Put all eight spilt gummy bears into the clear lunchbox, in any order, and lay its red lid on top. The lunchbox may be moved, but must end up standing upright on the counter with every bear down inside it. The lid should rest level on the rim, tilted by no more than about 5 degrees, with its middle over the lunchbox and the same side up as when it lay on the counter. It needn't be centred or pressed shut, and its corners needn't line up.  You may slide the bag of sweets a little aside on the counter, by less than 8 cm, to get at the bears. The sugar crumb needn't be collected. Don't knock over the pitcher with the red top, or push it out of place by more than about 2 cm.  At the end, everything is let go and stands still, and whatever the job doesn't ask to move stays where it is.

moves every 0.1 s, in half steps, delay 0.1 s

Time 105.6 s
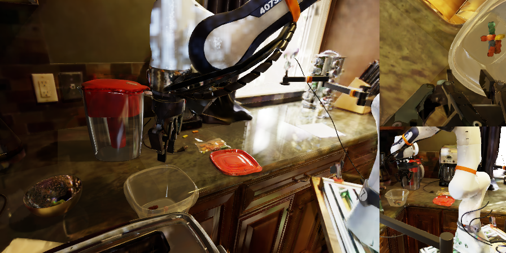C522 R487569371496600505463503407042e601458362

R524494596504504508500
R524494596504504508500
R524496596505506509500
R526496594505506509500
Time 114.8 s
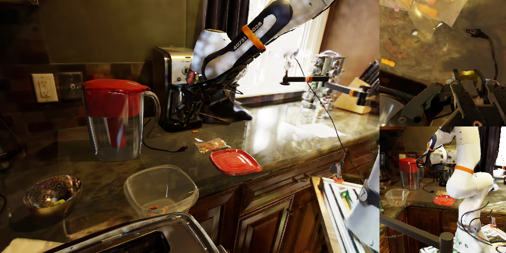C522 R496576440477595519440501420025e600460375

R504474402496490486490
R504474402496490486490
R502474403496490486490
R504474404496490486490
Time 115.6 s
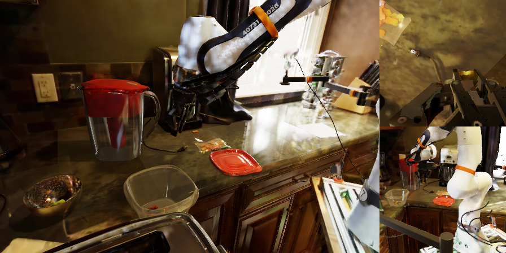C522 R491572410484598511451502413025e603457368

R502478410497492487490
R502480410497492487490
R503480412497490487490
R502482410497490487490
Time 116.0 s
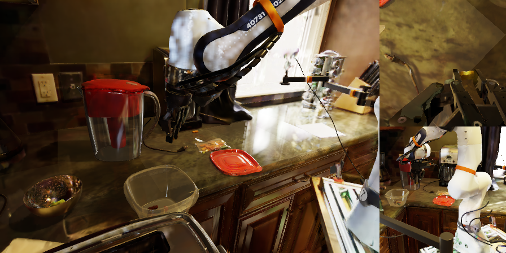C522 R488571396488599508457502410025e603457366

R503482409497492487490
R503484409496492486490
R501486408495492488490
R499488408495492488490
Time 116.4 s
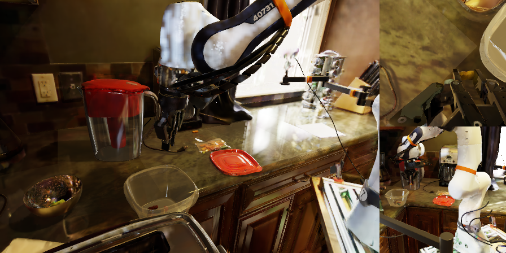C522 R487569381491599506463503407025e602457363

R497494407495492488490
R496500405493492486490
R494514407493494486490
R495526410493494486490
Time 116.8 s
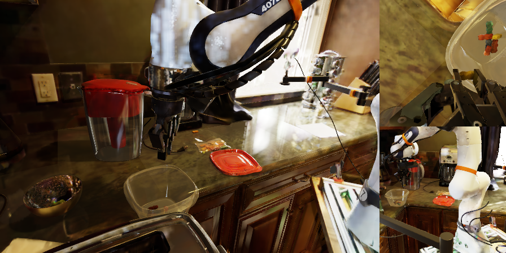C522 R486568368494600504469502405025e601457361

R496548424495496488490
R496564436495496491490
R496574461496500492490
R494574479497502495490
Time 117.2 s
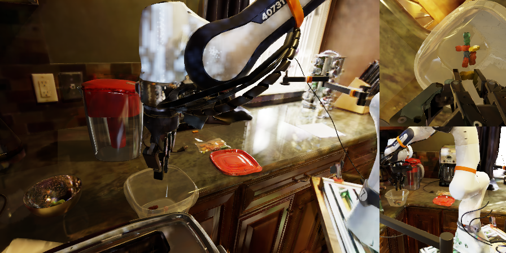C522 R485575355498600501474501403025e596460360

R495566491
R495544496
R497534497
R498526499
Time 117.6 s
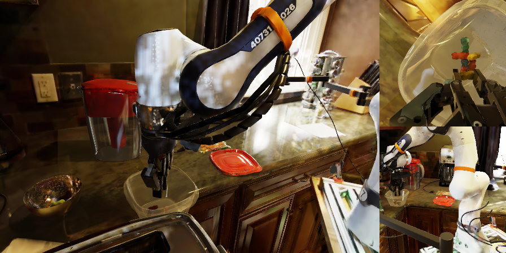C522 R485585353500600500475500403025e590463359

R500524500
R502524501
R502522501
R503522503
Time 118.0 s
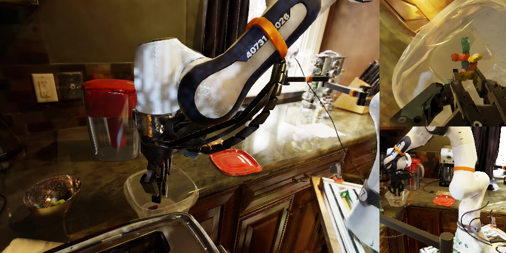C522 R484589353500600500475500403025e588464360

R503522503
R505520504
R505516504
R505510504500504500514
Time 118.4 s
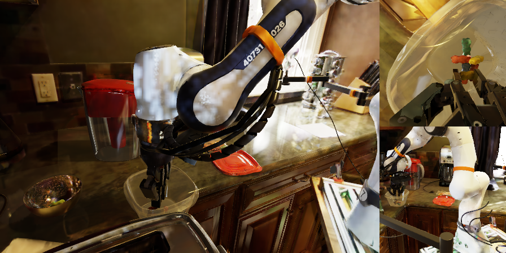C522 R484592352500600500475500403025e586465360

R506504505500504500512
R506500505500504500511
R507500504
R507500504
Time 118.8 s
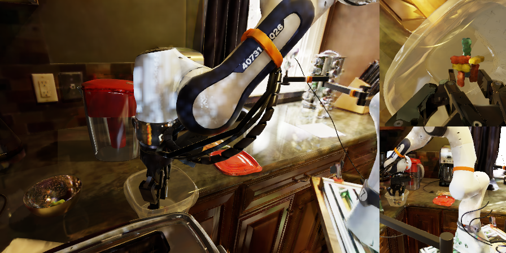C522 R484593352500600500475500403037e586465360

R507500504
R506500505
R505498504
R503496503
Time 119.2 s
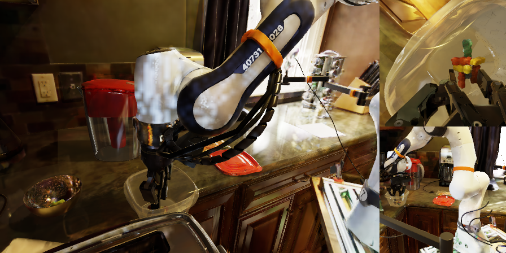C522 R484593353500600500473500404036e586465360

R503496500
R503496500
R504496498
R503496500
R503496500
hold
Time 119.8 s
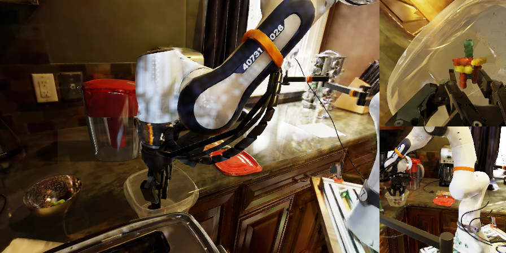C522 R484593353500600500473500404036e586465360

hold
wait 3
R498486499
R498470499
R498442499
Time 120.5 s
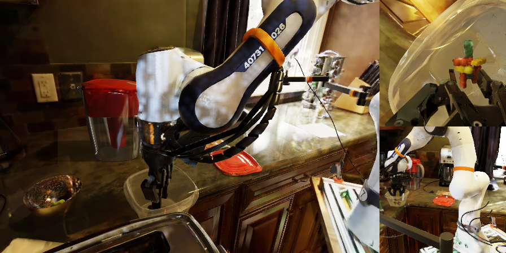C522 R485592353500600500473500404036e587464360

R501418498
R506402508
R508394515503502497500
R512406536505506497500
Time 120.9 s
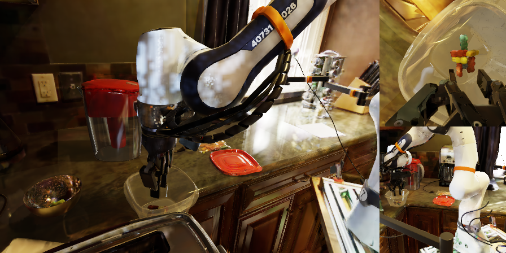C522 R484582353498600500472499404036e592462360

R515420557505510497500
R519444578507514498500
R520462592508518499500
R523482600511518499505
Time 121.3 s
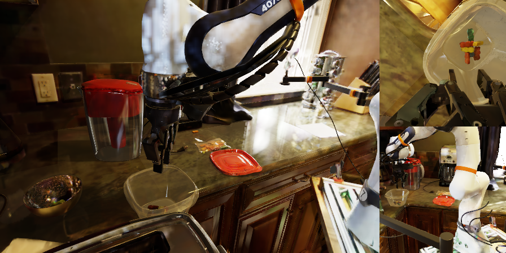C522 R485570360497600501468500405036e599458360

R529494602513520500505
R531500604513520500505
R528502604514520502500
R522500604515520504500
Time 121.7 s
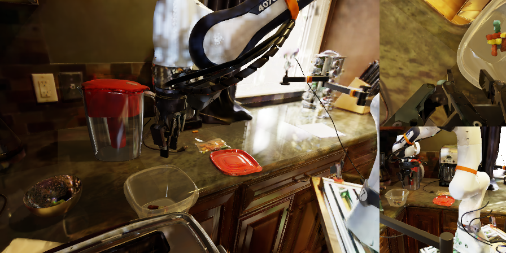C522 R488568373497600504459503409042e602457362

R521500606513520506500
R520502605513518506500
R521502606513518506500
R521502603515518507500
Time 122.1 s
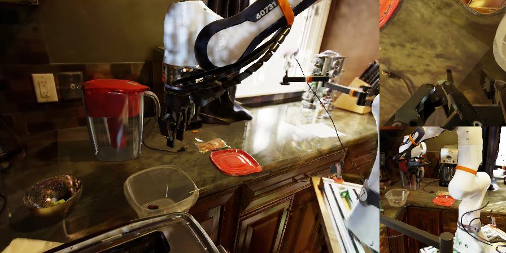C522 R492569388495599509450505414043e604457364

R521504603515520507500
R521504603515520507505
R521504603513520506505
R521504603512518507500
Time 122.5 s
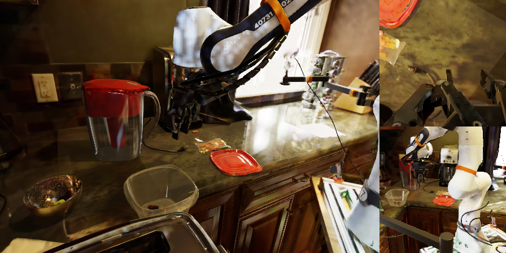C522 R495570404493599515440508421046e606456366

R520506605512518507500
R520506605512518507500
R518508603513518506500
R516510602513518506500
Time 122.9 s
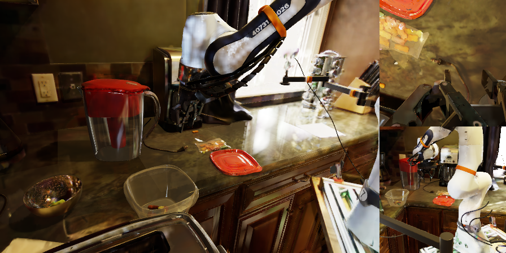C522 R499570419490598519432508427048e606456368

R515514604512518507500
R514518605512518507500
R513522607512518507500
R511524608513518506500
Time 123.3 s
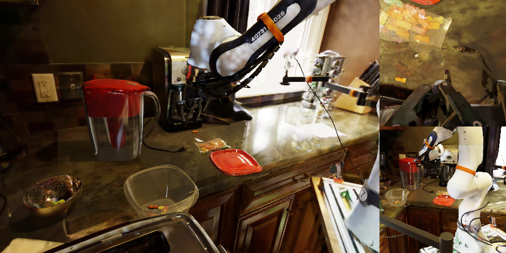C522 R502571433488596524424506435048e606456370

R510526607513518506500
R509526609512518507500
R507526610511516506500
R507526610511516506500
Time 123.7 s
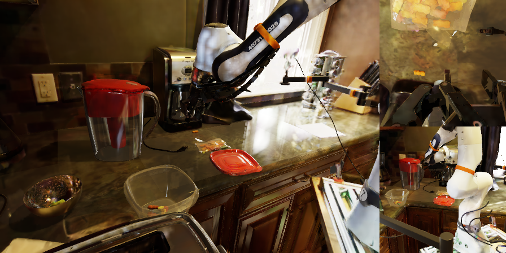C522 R506573447485595529418505443048e604458373

R506526612511516506500
R503530612512516507500
R502536611511516506500
R495530584507512504500
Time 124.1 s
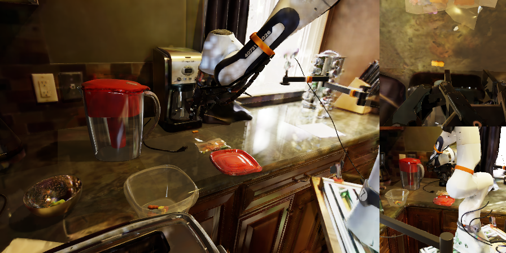C522 R509576461483593534413502451048e601460377

R493536575507510504500
R489536566507510504500
R490538565505508504500
R489532554504506501500
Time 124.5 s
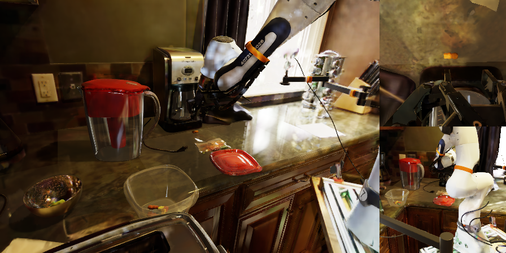C522 R511579470483591537410501456048e598462380

R489534545
R486536535503502500500
R486536530
R487536528503502500500
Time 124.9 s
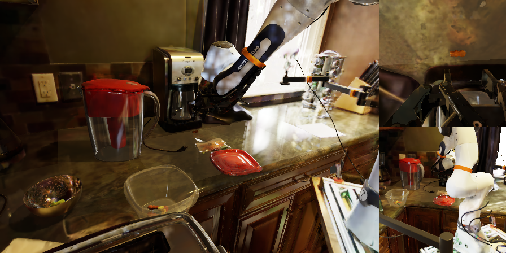C522 R512583474482591539409500459048e595464382

R487534528
R487532528
R488530527503502500500
R488530527
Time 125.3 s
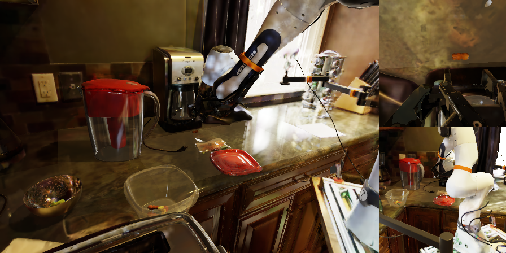C522 R512586475482590539409500459048e593466383

R488524524
R488520521
R486516520
R487514518
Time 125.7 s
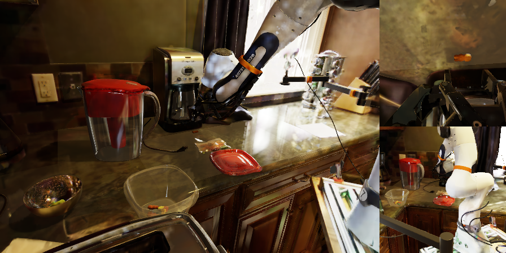C522 R512588476482590540408500460048e591467384

R487512518
R488512514
R490510509
R492508504
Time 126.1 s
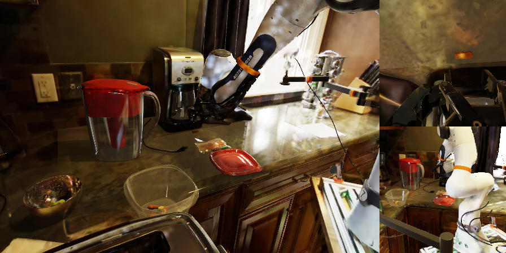C522 R511589478483590540408500460048e590468385

R496502499
hold
R501496496
R504496495
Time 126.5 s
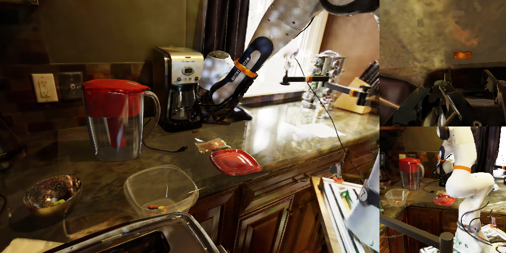C522 R510590479483590540408500460048e589469386

R504496495
R504496495
R504496495
R504496495
R504496495
R504496495
R504512495500502500500
R507526495
R507538495500504500500
R503540497
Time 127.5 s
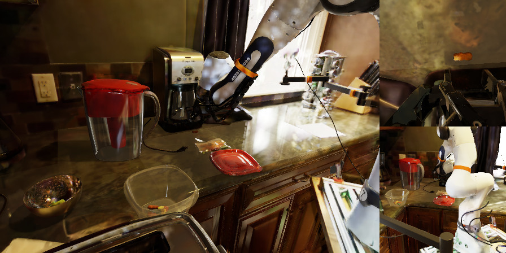C522 R510590478483590540408500461048e589469386

R499534502
R496532505
R495530506
R495530506
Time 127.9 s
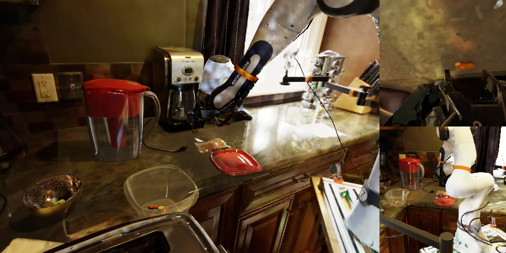C522 R511594478483590540407499462048e588470387

R495528506
R495528506
R494528508
R495524509
